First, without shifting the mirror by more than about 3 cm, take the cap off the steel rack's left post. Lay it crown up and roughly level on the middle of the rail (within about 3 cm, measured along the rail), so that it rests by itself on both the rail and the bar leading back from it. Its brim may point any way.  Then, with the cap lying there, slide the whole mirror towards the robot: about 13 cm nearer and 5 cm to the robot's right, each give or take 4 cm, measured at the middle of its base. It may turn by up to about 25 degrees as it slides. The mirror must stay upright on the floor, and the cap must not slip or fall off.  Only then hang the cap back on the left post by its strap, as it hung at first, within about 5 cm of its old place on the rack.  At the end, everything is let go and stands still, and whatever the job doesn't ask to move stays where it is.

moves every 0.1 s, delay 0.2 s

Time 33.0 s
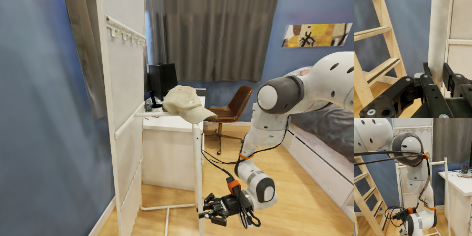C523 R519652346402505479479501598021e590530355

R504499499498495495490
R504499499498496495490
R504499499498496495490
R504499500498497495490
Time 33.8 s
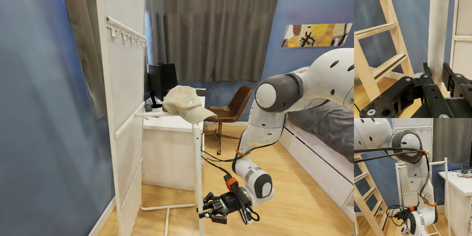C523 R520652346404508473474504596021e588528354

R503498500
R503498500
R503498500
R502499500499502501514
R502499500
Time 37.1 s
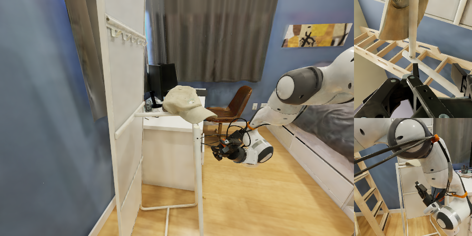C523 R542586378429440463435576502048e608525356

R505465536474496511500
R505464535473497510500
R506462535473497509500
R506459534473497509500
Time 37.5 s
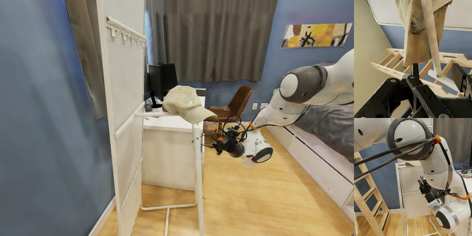C523 R543576386436428474432569476048e611524356

R505468527481499507500
R503479519489502506500
R501489514495505504500
R500495513497506504500
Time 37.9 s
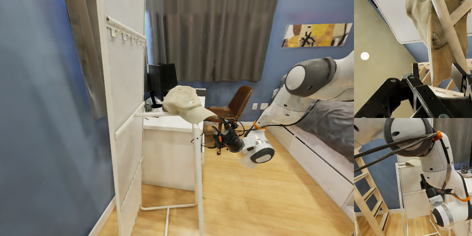C523 R545567392440421486432559457048e613521356

R500497513498507504500
R500498513499507504500
R500499511500506503500
R500501508500504502500
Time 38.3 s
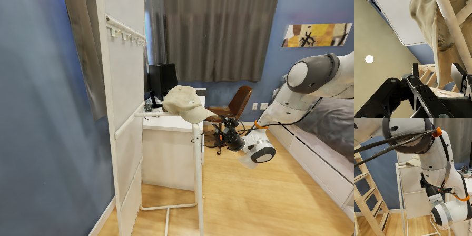C523 R545565392441420488431557456048e614519356

R500504505
R499505502
R499506501
R498505500
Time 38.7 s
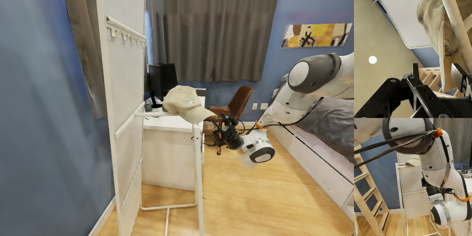C523 R546564395443419491428555458048e614519356

R498503500
R499501501
hold
hold
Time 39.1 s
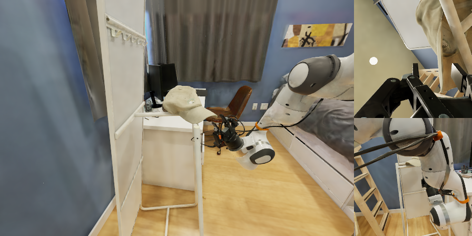C523 R545565395443418492427555459048e615520356

hold
hold
R499501498
R499501498
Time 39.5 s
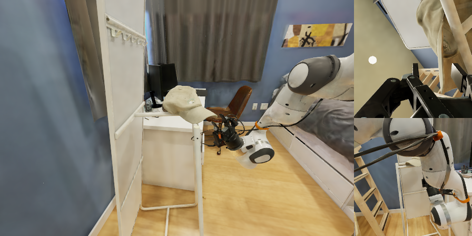C523 R545565395443419491427556459048e615520356

R499501498
R499501498
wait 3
R489493491502504500500
R480488485504507501500
R476485481504509501500
R474479482503507500500
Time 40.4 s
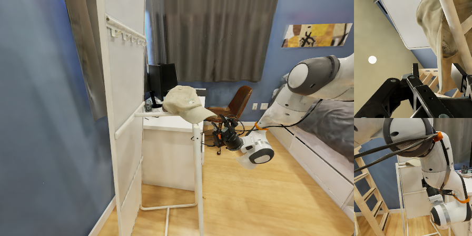C523 R544565394443418491426555462048e614520356

R475473485502506499500
R478468491500504498500
R480465494499503497500
R487472497499503497500
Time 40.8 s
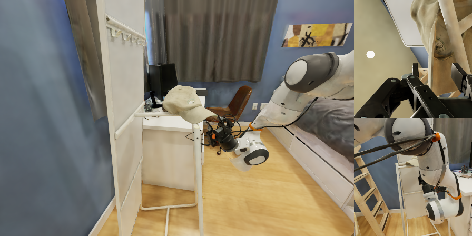C523 R536561390446417491422554468048e611518356

R492480498498503497500
R497488499498503497460
R499492499497503497460
R499494500497503497460
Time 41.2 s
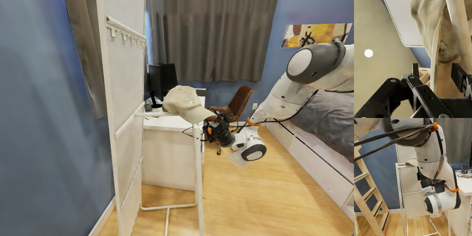C523 R533555389445417490423555469046e610513355

R500494500498503498464
R500494500498502498473
R501495499499501498483
R501498499499500498492
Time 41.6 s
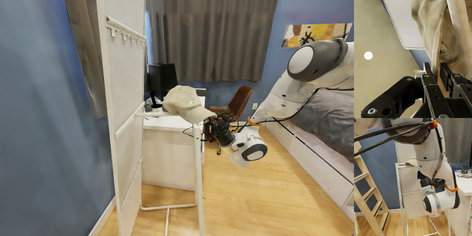C523 R533554389444417492422555469009e610511354

R501500500500500499495
R501502501500500499495
R500503501500500500495
R500503502
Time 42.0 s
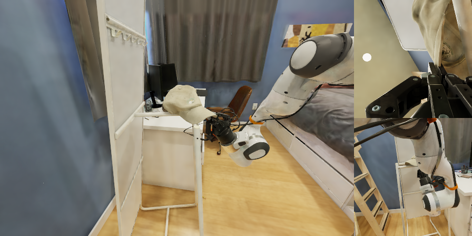C523 R533553389443418493423556469006e610508354

R499503502
R499503502
R499503502
R499503502
R499503502
R499503502
R499503502
R499503502
R499503502
R500503502
R500503501
R500502501
hold
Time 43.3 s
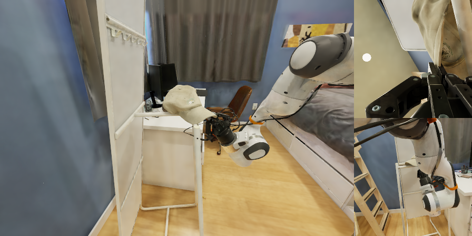C523 R533553389443418493423556469006e610508354

hold
R502501500
R502501500
R502500500
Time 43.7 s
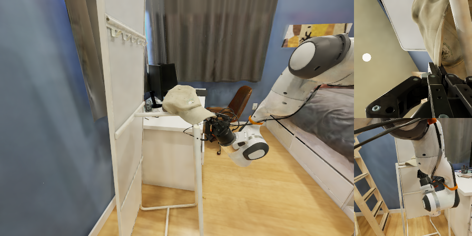C523 R532554389443418493423556469006e609508354

R502500500
R502500500
R502500500
R500486494
R499471488500501501495
R495458470502503501495
R491445452504504502495
R490442440509506502495
R492450448508504502495
R495456445511504502495
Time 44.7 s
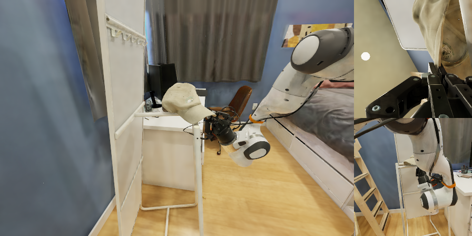C523 R531548384443418493421556475005e609503352

R498465453510503502495
R499467447516505502495
R499467441520507502495
R499471437524508502495
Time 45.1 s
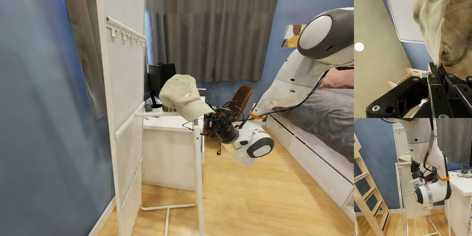C523 R529542375442419490420559485005e608495349

R500474435526509501495
R500484438527509501495
R501493440528509500495
R500506445528509500495
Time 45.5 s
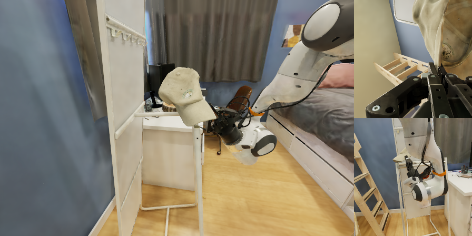C523 R528540364441422480419559505005e607491347

R500516449528510500495
R500523452528510500495
R501526454527509501495
R502516463519505502495
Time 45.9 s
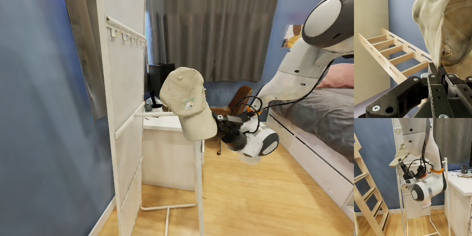C523 R528547351436431466424555534005e605489346

R502518465519505502495
R501523465521506503495
R501530465524508503495
R501533467525508504495
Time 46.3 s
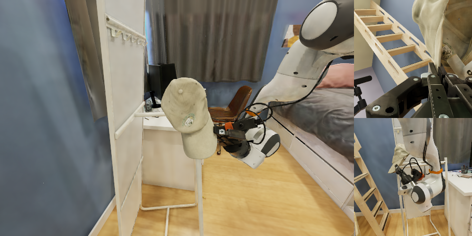C523 R528555346431439460428548550005e605490346

R500535472525509504495
R500536476525509505495
R499537482525508505495
R498538486524508506495
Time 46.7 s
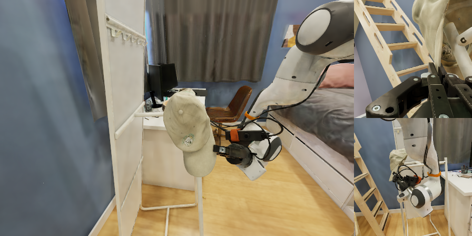C523 R527571340424452455438532571005e604493348

R499524487518504506495
R498522489516504506495
R498520490516503506495
R497519491516503506495
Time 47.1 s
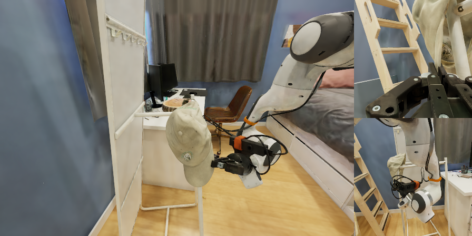C523 R527583340420461455446515583005e604498350

R498510489511501506495
R498506489509500505495
R499504488508499505495
R499503488508499505495
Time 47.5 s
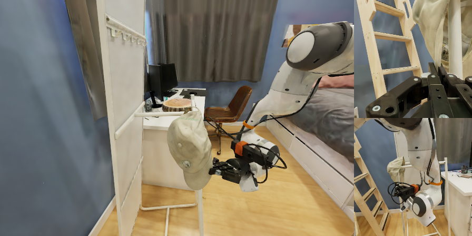C523 R526591342417465455451504587005e604502352

R498501488507499505495
R498500488506499505495
R498499487506499504495
R498498488506498504495
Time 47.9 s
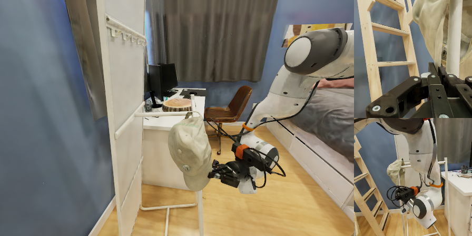C523 R526596342416468456455496589005e604505353

R498497488505498504495
R498495488504498504495
R498492487503497504495
R498490487502497504495
